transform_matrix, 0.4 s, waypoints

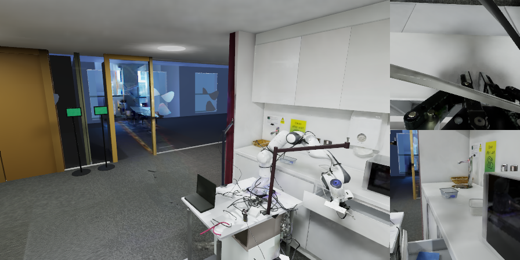R 213 -574 -82, 56 6 -83, -10 100 1, 17. Camera -1462 -1264 862, 47 85 -22, 87 -49 0
matrix: -0.823 -0.097 0.559 0.213 -0.075 0.995 0.064 -0.574 -0.563 0.011 -0.827 -0.082; gripper: 0.017

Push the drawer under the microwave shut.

matrix: -0.821 -0.077 0.566 0.283 -0.063 0.997 0.044 -0.578 -0.568 0.001 -0.823 -0.091
